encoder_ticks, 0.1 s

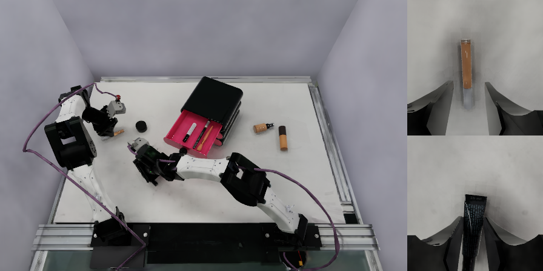R joints 67 135 101 -12 4 19, 236 241 38, 34 63 -70, 76 -62 -19, 23. L joints 20 130 106 -64 30 83, 430 415 47, 20 -45 -87, -89 -45 3, 41. Camera -147 7 965, 51 0 -86, 0 -100 0
2807,3582,3201,1914,2095,2259,23,2280,3529,3249,1316,2384,2993,41

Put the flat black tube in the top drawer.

2811,3529,3290,1763,2156,2338,0,2279,3525,3247,1320,2384,2992,42
